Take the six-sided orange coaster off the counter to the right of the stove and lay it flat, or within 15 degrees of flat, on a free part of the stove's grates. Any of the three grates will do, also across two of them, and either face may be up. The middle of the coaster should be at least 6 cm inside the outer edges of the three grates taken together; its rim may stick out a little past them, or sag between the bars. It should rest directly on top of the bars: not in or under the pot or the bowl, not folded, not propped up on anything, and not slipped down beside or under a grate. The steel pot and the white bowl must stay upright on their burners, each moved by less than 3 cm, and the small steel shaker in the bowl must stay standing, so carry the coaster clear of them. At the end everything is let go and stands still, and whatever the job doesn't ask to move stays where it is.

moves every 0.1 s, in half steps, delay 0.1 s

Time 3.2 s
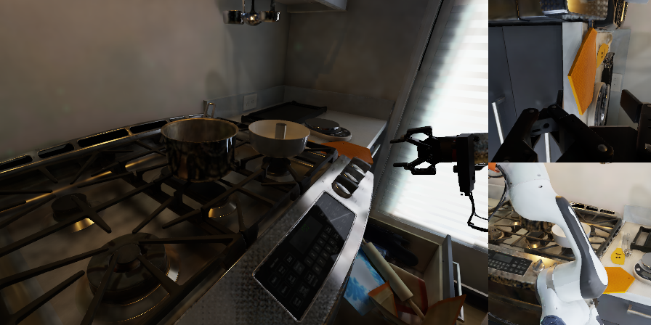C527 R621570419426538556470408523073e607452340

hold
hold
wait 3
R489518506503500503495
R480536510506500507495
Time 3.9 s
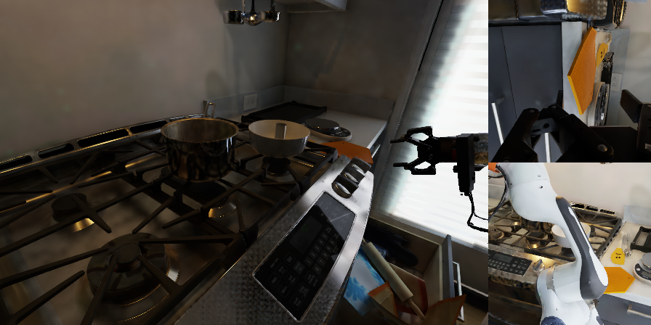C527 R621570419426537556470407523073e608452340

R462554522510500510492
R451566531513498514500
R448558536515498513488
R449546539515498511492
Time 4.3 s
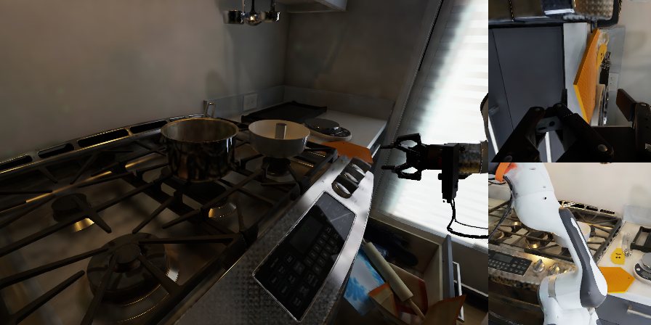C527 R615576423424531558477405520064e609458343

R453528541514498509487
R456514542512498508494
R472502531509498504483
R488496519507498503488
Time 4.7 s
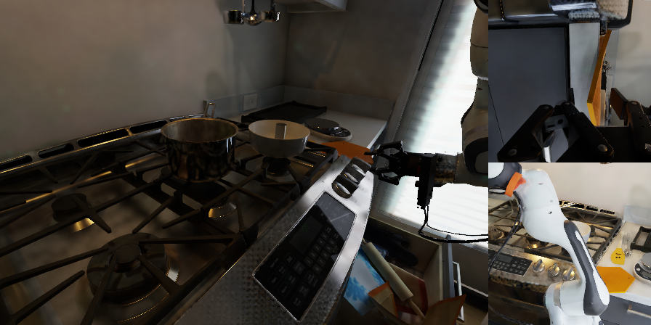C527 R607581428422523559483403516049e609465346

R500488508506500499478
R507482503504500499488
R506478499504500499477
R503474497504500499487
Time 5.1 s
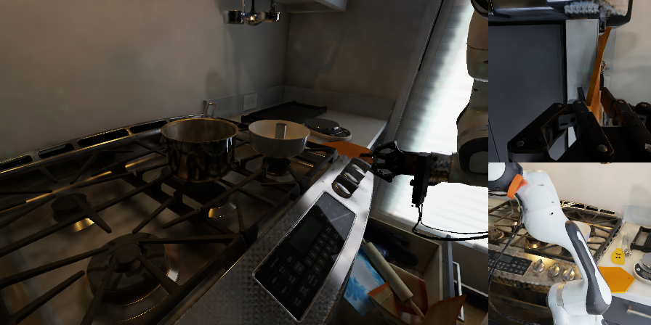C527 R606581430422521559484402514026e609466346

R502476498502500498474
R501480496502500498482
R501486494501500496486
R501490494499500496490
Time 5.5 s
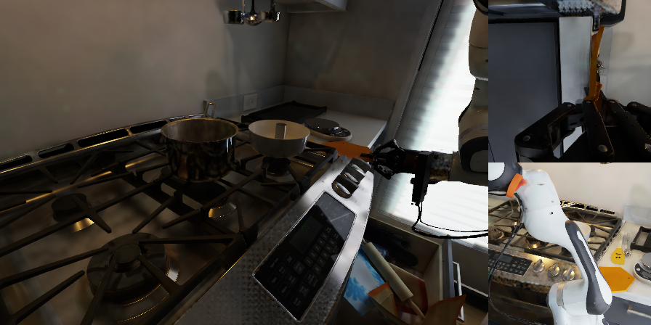C527 R606579431422519559485402513010e610466346

R501490494499500496490
R501490494499500496490
R501490494
R500492492
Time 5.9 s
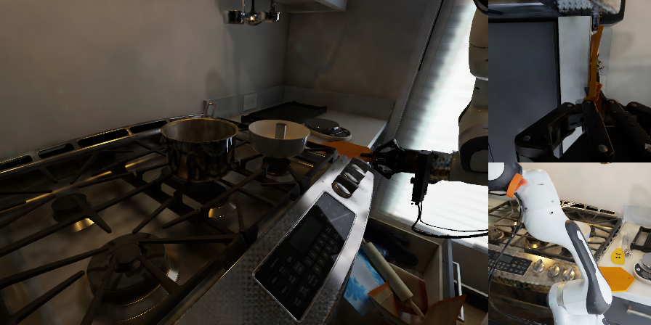C527 R606578431422519559485402512009e610465346

R500494492
R500498492
R497482495496498491491
R493462497493496485491
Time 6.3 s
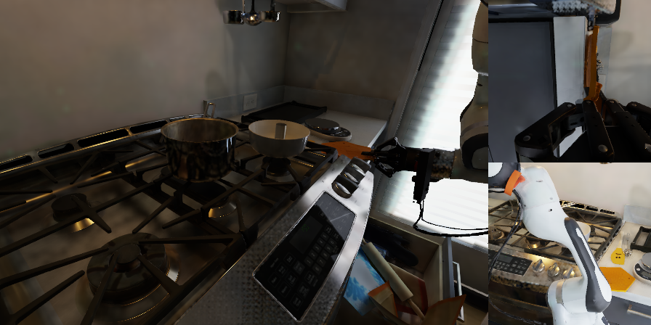C527 R606577430422520559484402513009e609463345

R484422503486492474491
R475386507481488467491
R461354508475488460491
R453334508472488457491
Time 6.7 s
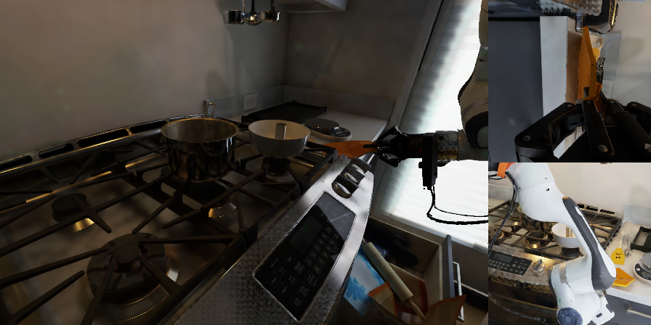C527 R606568431423534554470406517009e605452339

R446328503470488455491
R443328500470488453491
R433332492470490453491
R422334488469490451491
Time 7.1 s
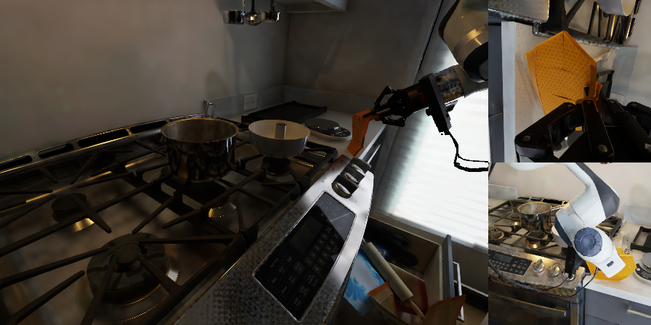C527 R599543432431561540445421527009e597432323

R412348482472490455491
R408360481473490459491
R421390486479494468491
R439418493484496473491
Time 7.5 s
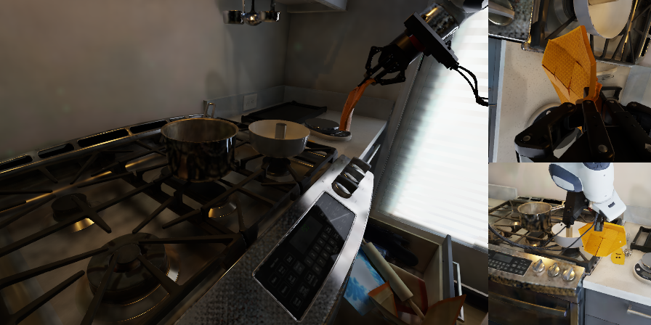C527 R587521428446581525426441531009e596419306

R465454501490500482491
R483480508494502489491
R492494512495504495491
R495498513495504497491
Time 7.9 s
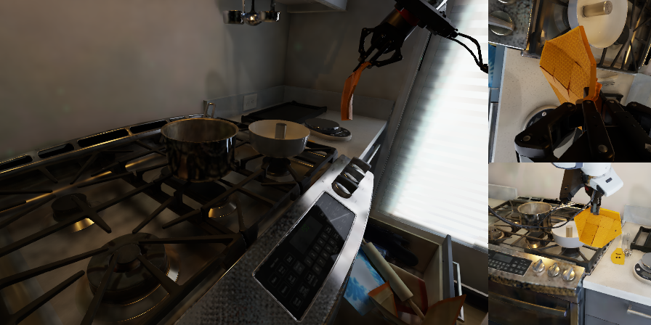C527 R582513426453586520420449532009e597416301

R493498514
R488498513
R488498513
R490500512
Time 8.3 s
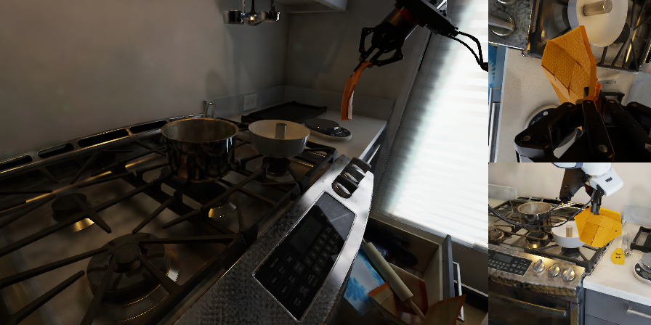C527 R582512426453586520421449534009e597417301

R496502509
R499504504
hold
hold
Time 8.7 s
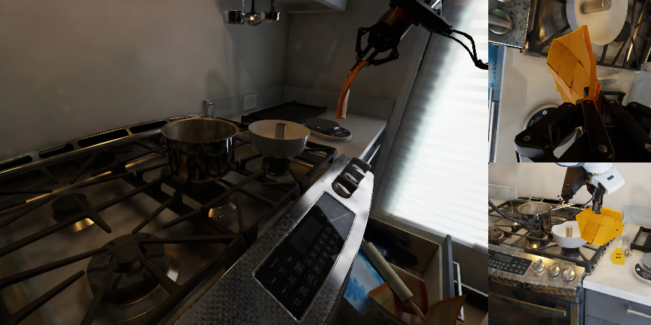C527 R581513428455587520420451534009e595417302

R501498496
R499496496
R499496496
R497498497
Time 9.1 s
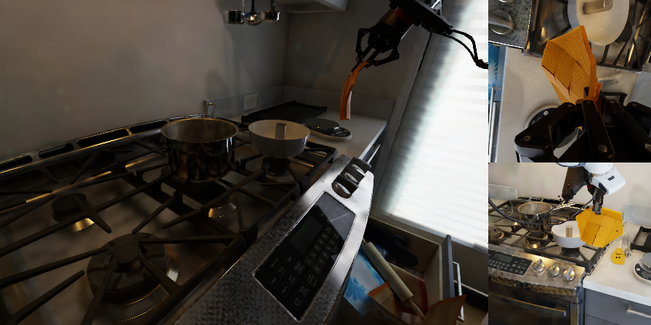C527 R582513428455587519420451535009e595418303

R498498498
R498498498
R498498498
R498498498
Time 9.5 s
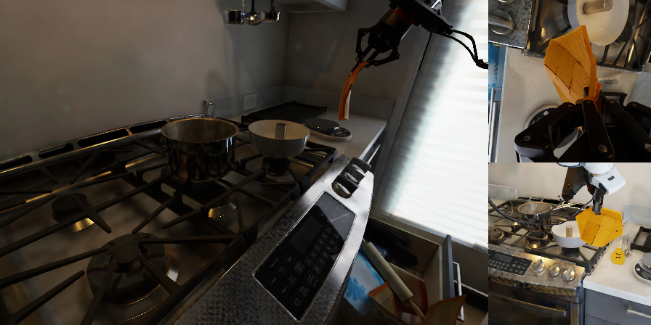C527 R582513428455587519420451535009e595418303

R498498498
R498498498
R498498498
R498498498
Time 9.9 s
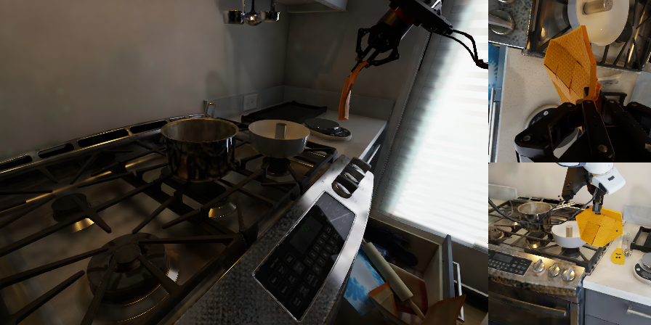C527 R582513428455587519420451535009e595418302

R498498498
R488492482502496500491
R477488468501490496491
R456480438500482490491
R438474409499474486491
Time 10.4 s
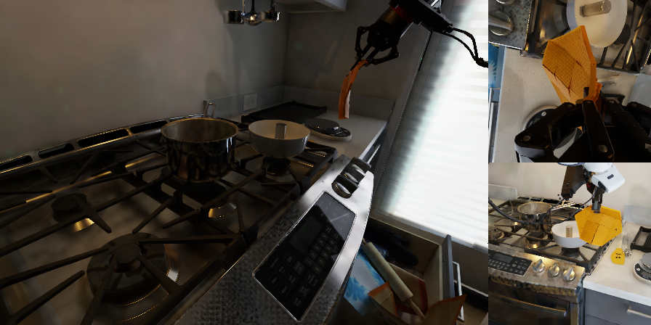C527 R580512426455587518419452532009e596417301

R415468381498470482491
R401464364500466480491
R393470353502464479491
R390478350502464481491
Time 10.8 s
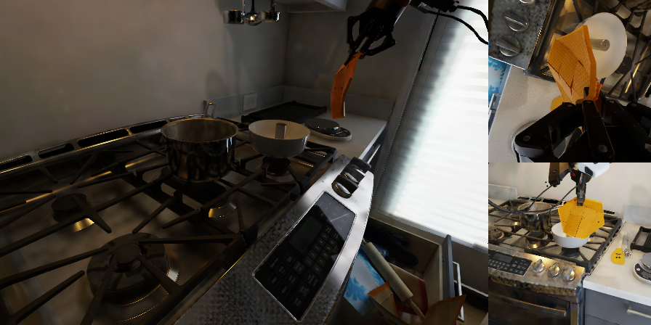C527 R568507411462592507410462519009e603413291

R391488351504466483491
R392498355504468483491
R390504358504470483491
R389506362503470483491
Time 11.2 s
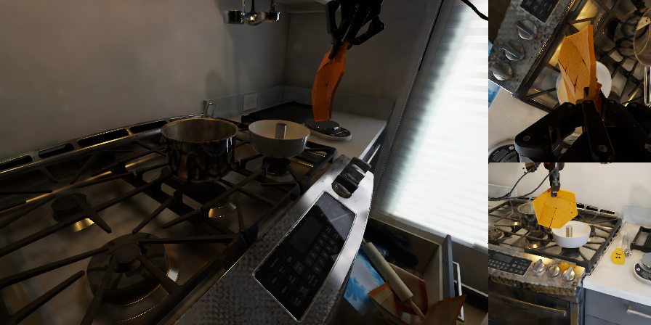C527 R550504389471596500404471501009e612410281

R388508366503474483491
R386510369503476483491
R387510371503478483491
R387510373503480483491
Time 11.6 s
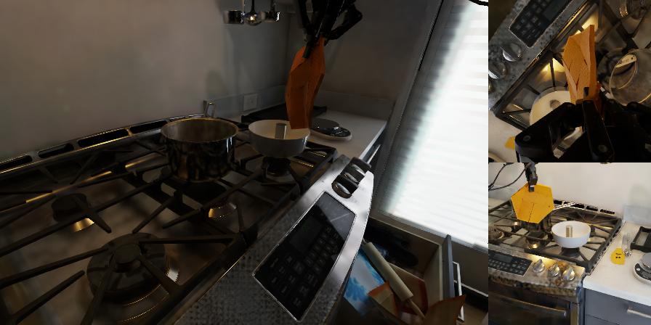C527 R531503369478598497403478487009e613409276

R385508375503482485491
R384510379503484485491
R378512387503486487491
R372514396503488487491
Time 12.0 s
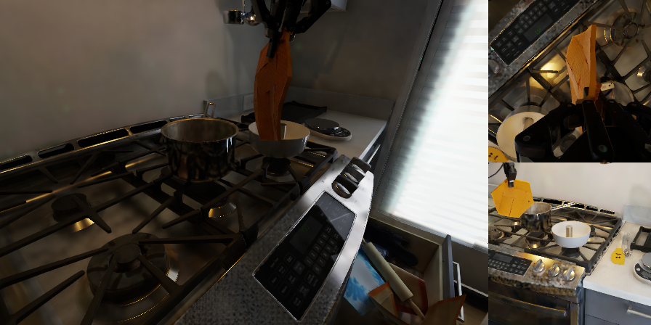C527 R513503349484599496404484477009e610409274

R360520409503490487491
R350524419503492487491
R341530427503492485491
R336534433503492485491
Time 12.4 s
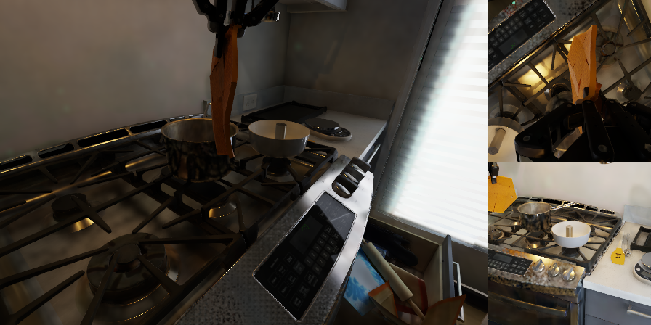C527 R493503332487599497405487471009e602409274

R331538438503494487491
R327540439503494487491
R324546441503494487491
R322550444503494487491
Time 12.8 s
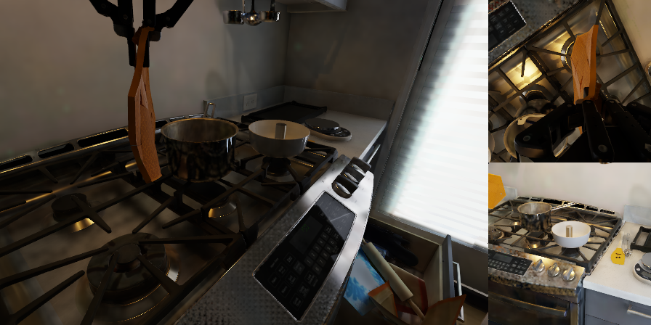C527 R471506319491600497406490467009e586413277

R321558446504496489491
R321564448504496489491
R339570456504498491491
R356572465503498493491
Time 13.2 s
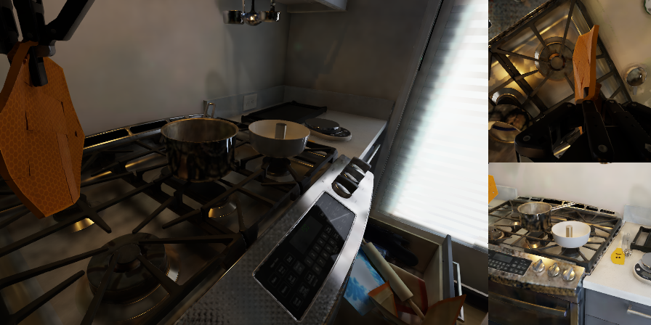C527 R448511309494600497407493464009e567422280

R387582479503500493491
R412588488503500495491
R442588496505500495491
R463584498505500495491
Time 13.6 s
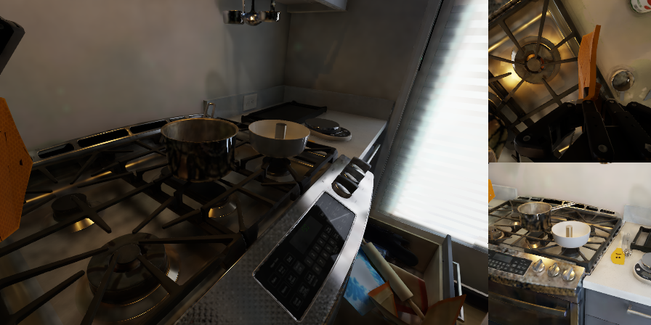C527 R434521305496600496407495463009e554432282

R497570507
R526560515
R554558525505500503491
R581562534503500505491
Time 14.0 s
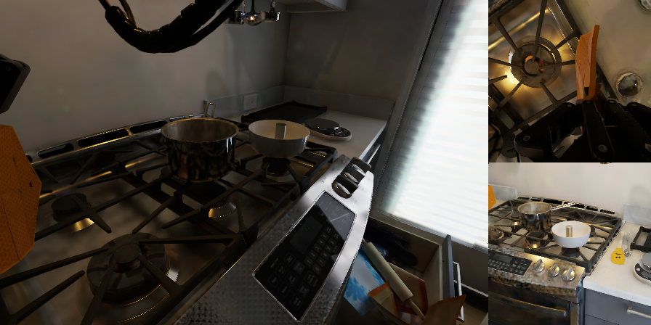C527 R434529306498600497407497463009e551435283

R602564536499498513491
R613564533496498521491
R616566524491498526491
R620570515488498531491
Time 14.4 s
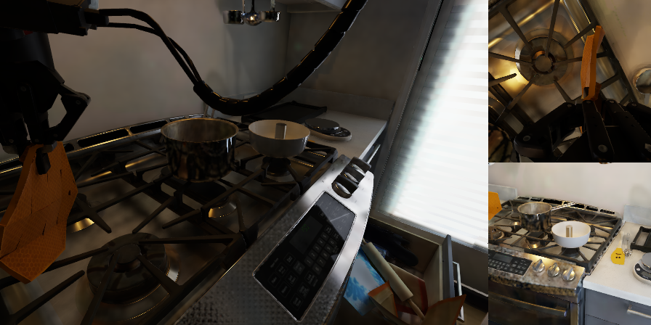C527 R443538313492600496407491464009e557430285

R617574510487496534491
R611574511487498535491
R601570511491498533491
R593564513492498530491
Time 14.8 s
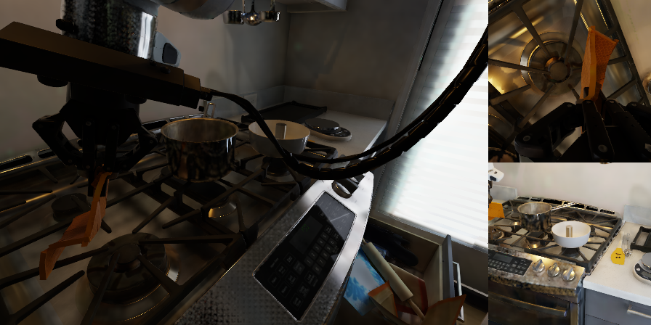C527 R457548317475596488410472466009e566424287

R582562511494498528491
R576560512496500528491
R568556514497500525491
R562556513498500521491
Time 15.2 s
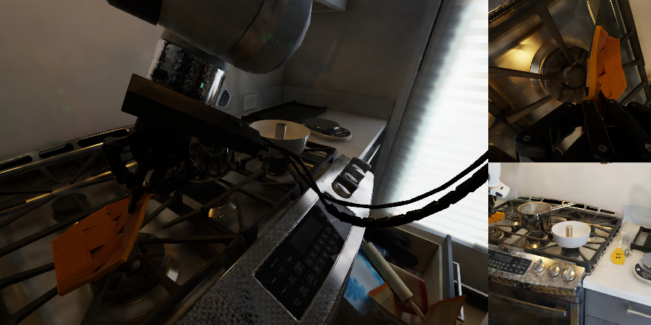C527 R467556319460590482416456468009e570423292

R545546509501500512491
R528536506
R515528503
R510522500
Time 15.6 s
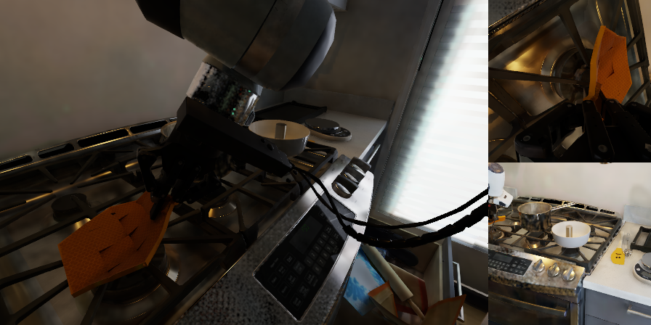C527 R472559320454586479420449468009e573423296

R510522500
R511522502
R511522504
R509516502
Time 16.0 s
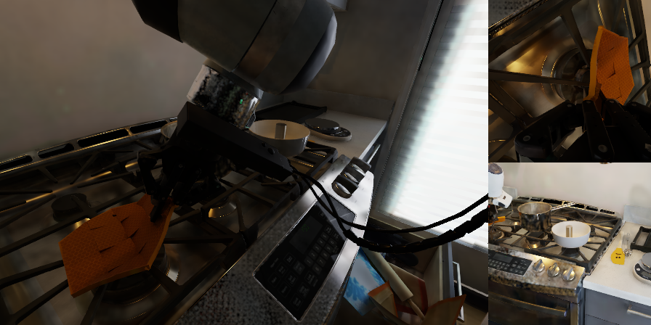C527 R473560320453586481420450468009e572423297

R505510503
hold
hold
R498496500
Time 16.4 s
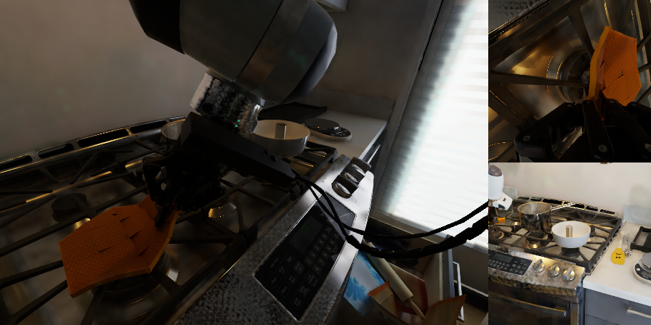C527 R474563320454587481419451468009e572424297

R498496500
R498496500
R498496500
R498496500
R498496500
R498496500
R498496500
R498496502
R498496500
R498496500
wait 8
R502500500498500500519
R502500500498500500519
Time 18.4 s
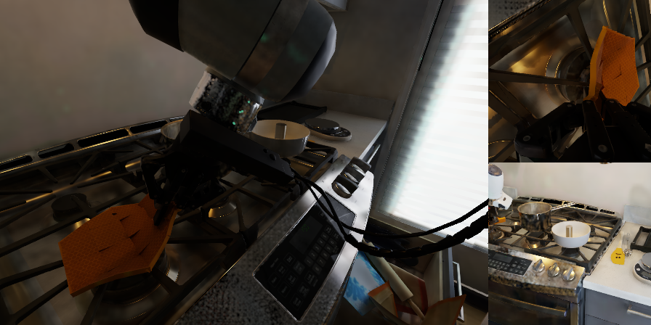C527 R473562320454587482419450468009e572424297

R502500500498500500518
R502500498498500500509
hold
hold
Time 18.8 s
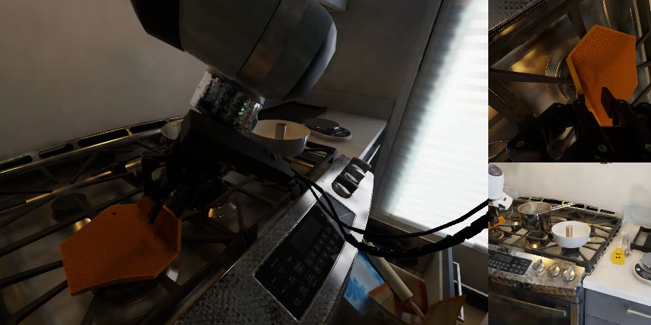C527 R473562321454587482419450469028e572424297

hold
hold
hold
hold
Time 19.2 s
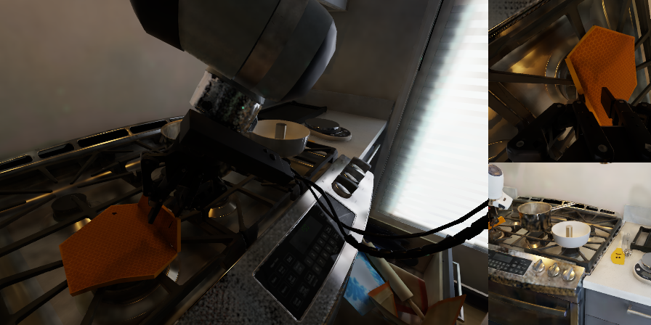C527 R473562320453587482419450469028e572424297

hold
R518492506502498498507
R535484513503498493507
R551468520506498489516
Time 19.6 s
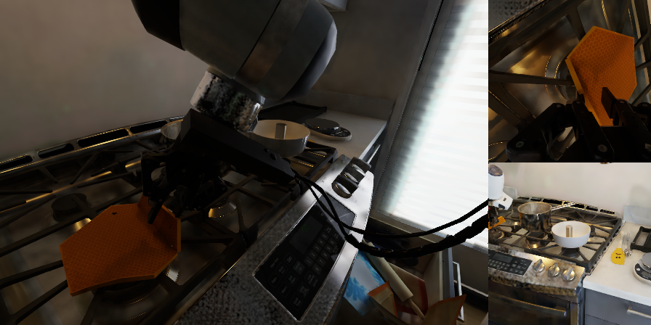C527 R474562320453586481419450469032e573423297

R564456523507498484510
R559432518508500480522
R551416510510502478513
R539392502511502477527
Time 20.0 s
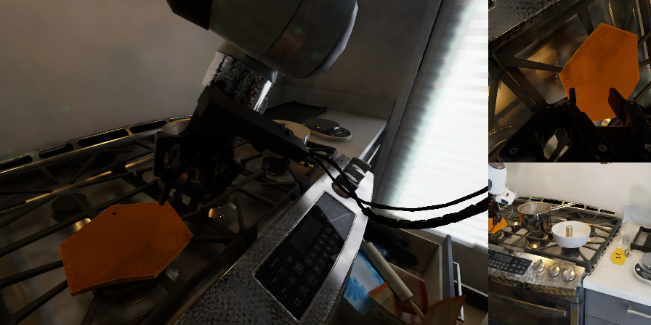C527 R480555325458589482417455467051e578419292

R532376495511502475517
R525386495510502479521
R522404497510504481514
R516442499508504488505
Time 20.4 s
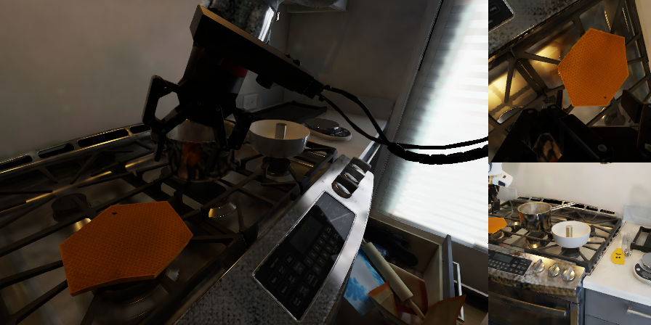C527 R483539325467593485414464464077e586413282

R510476500504504491500
R507498503503504493500
R505508503503502493500
R503508503503502495500
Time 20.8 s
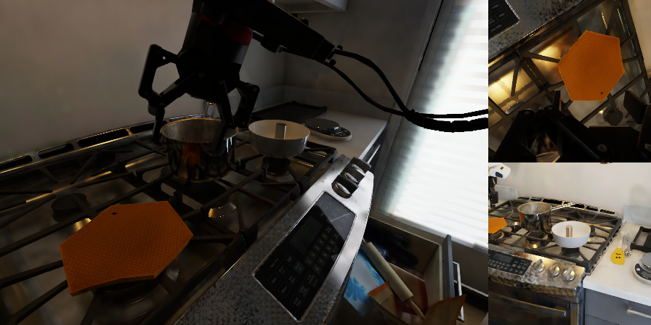C527 R484532324470594487413467465080e590412278

R500508502
R498506502
R498506500
R497504503
